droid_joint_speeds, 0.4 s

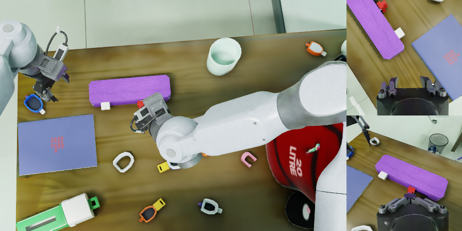R joints -139 -81 80 104 139 5 39, 492 94 56, 53 28 -81, 47 -88 0, 0. L joints -32 -43 84 -67 -11 -14 67, 561 310 57, -2 -11 -99, -85 53 -4, 56. Camera 121 43 1229, 28 -2 -96, -9 -100 0

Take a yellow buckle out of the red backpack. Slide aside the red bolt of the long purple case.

[-0.18, 0.02, 0.13, -0.03, -0.22, 0.04, 0.17, 1.00, -0.07, 0.16, 0.13, 0.06, 0.55, -0.67, -0.18, 0.38]
